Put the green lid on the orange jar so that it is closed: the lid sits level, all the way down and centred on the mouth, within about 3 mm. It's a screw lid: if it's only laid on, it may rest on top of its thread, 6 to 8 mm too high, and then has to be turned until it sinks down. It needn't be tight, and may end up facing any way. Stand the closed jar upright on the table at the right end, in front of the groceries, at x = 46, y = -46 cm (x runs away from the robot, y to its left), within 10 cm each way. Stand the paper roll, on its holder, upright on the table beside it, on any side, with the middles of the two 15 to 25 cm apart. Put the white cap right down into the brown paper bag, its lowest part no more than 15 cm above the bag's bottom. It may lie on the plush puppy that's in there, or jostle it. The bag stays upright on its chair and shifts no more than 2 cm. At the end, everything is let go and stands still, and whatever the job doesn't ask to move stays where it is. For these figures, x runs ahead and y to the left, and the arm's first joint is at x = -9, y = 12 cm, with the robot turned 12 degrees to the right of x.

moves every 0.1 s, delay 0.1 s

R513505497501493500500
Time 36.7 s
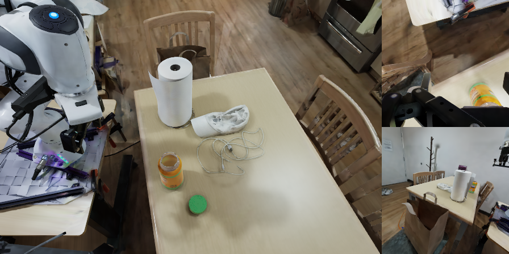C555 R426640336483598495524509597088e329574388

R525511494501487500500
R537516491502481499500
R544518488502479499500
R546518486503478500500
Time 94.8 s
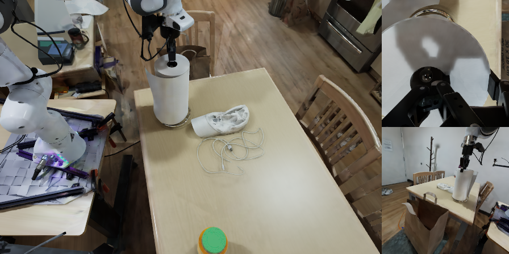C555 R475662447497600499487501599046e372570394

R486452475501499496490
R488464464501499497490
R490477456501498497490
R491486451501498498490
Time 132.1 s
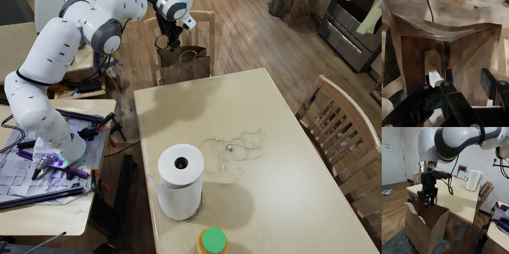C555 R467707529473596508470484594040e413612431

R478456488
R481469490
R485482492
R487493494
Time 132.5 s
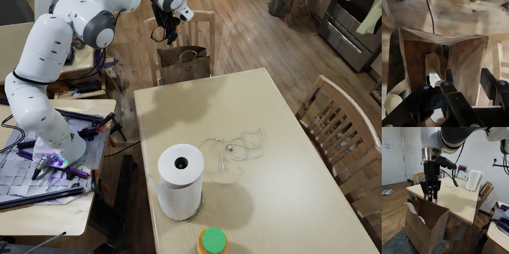C555 R464695527473596508470484594040e410605429

R489499496
R490499497
R491498498
R493497499
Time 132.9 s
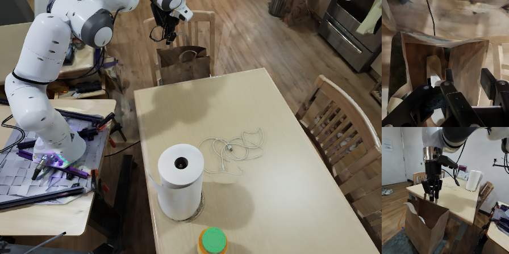C555 R462695526472596507470484594040e410604428

R496496500
R498497501
hold
R501501502
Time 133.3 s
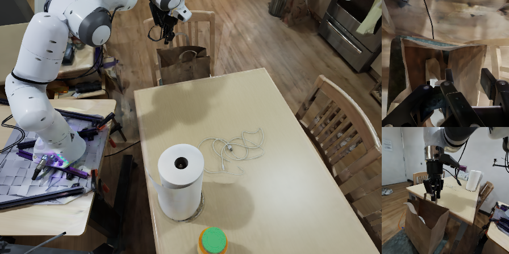C555 R460694526471595508471483594040e409602427

R502502502
R502502501
R502501501
R501501501
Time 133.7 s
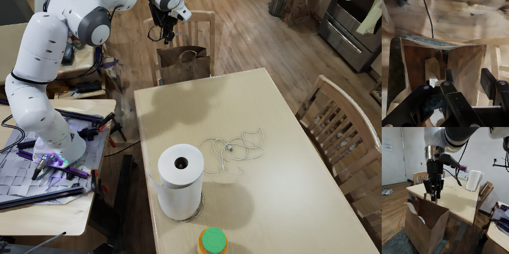C555 R461694526472596509471483594040e409602427

R501501502
R501501502
R501501502
R501501502
R501501502
R501501502
R501501502
R501501502
R501501502
R501500502
R501500502
R501499502
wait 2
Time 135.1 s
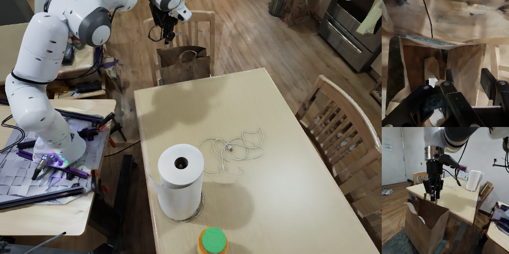C555 R461694526472596509471482594040e409602427

done
